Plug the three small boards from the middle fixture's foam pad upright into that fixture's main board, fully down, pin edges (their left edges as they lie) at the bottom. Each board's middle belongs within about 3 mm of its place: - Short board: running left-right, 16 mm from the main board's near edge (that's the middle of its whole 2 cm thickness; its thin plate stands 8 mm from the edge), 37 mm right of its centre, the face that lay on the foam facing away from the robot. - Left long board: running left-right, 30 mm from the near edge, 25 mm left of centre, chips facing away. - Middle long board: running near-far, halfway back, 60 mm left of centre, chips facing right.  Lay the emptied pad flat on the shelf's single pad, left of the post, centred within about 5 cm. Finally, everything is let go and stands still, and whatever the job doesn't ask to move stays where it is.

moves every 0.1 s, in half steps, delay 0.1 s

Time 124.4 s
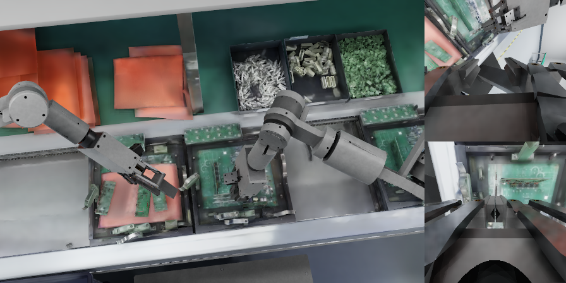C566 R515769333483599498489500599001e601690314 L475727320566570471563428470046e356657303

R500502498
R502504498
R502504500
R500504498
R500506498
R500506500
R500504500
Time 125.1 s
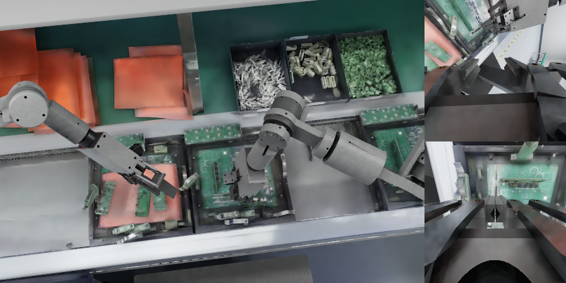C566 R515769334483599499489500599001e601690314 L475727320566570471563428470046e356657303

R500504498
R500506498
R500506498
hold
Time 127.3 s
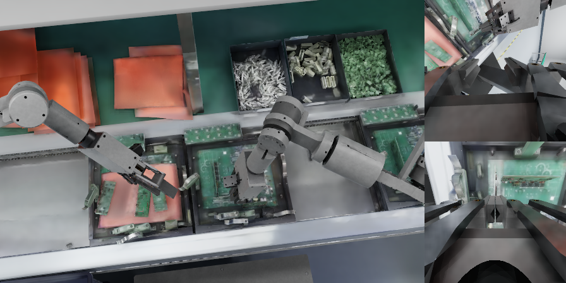C566 R515773333483599498488500599001e601691313 L475727320566570471563428470046e356657303

R500504502
R500506500
R500504500
R502504500
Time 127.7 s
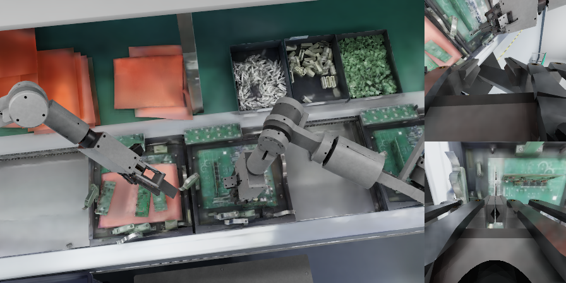C566 R515774333483599498488500599001e601691313 L475727320566570471563428470046e356657303

R502506500
R500506500
R500504502
R500504502
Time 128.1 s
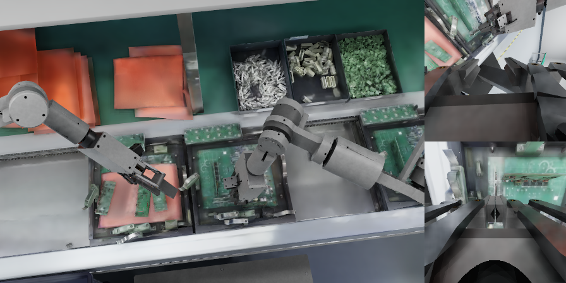C566 R515775333483599498488500599001e601691312 L475727320566570471563428470046e356657303

R500506500
R500506500
R500504502
R500500500
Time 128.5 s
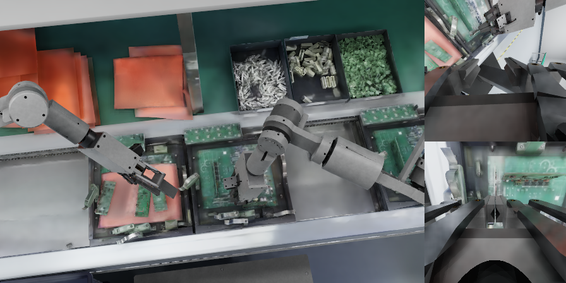C566 R515776333483599498488500599001e601691312 L475727320566570471563428470046e356657303

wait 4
R500504502
R500506502
R498504500
R500500500
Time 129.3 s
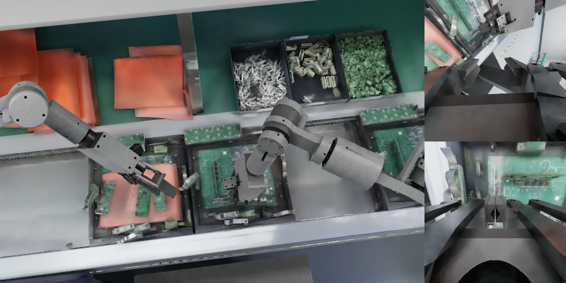C566 R515776333483599498488500599001e601691312 L475727320566570471563428470046e356657303

R500500500
hold
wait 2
R500502500500500500514
R500502500500500500511
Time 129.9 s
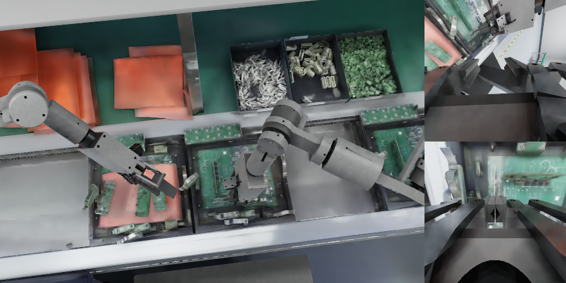C566 R515776333483599498488500599002e601691312 L475727320566570471563428470046e356657303

R500502502500500500509
hold
hold
hold
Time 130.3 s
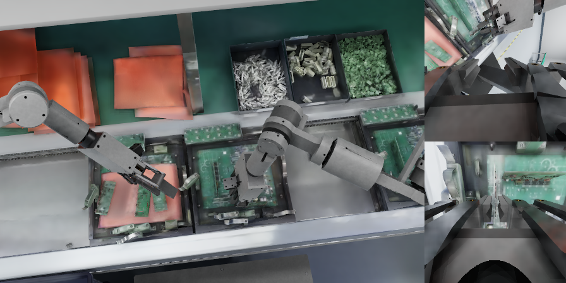C566 R515777333483599498489500599010e602691312 L475727320566570471563428470046e356657303

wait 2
R500482500
R500466500
R512440503500500500540
R521418507500500500540
R555424515500500500538
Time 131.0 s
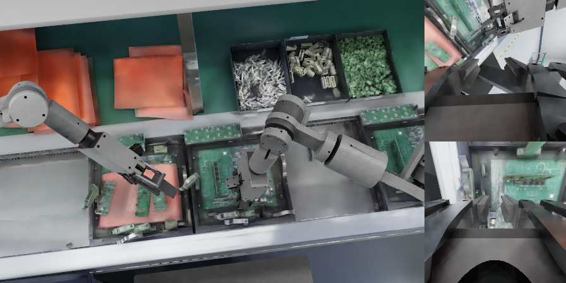C566 R518766332484599497488501599040e605690315 L475727320566570471563428470046e356657303

R584434520500500500519
R588446521500500500508
R578454520
R557470515
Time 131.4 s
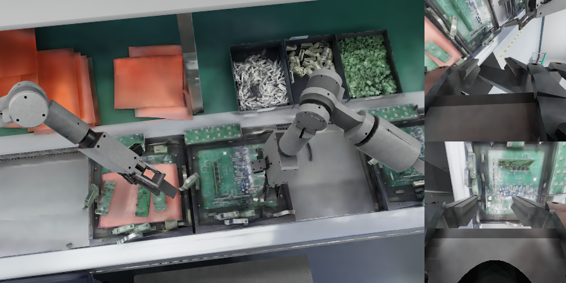C566 R532753336483599498488500599058e615689319 L475727320566570471563428470046e356657303

R533482508
R516492504
R504498502
hold
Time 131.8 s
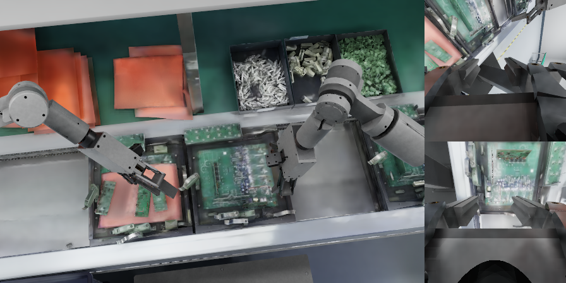C566 R538750338483599498488500599058e620688321 L475727320566570471563428470046e356657303

hold
hold
hold
hold
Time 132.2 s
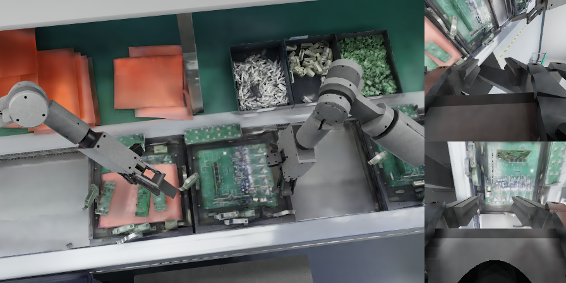C566 R538750338483599498488500599058e621688321 L475727320566570471563428470046e356657303

hold
hold
hold
hold
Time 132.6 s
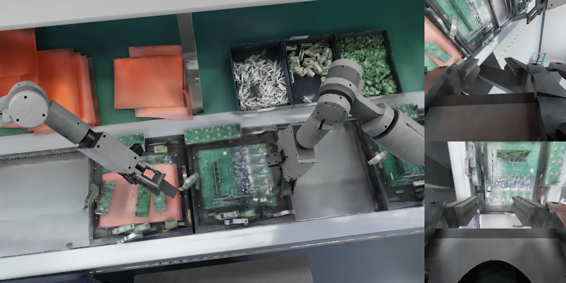C566 R538750338483599498488500599058e621688321 L475727320566570471563428470046e356657303

hold
hold
hold
hold
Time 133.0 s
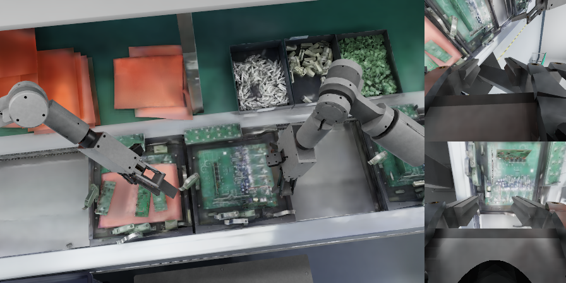C566 R538750338483599498488500599058e621688321 L475727320566570471563428470046e356657303

done
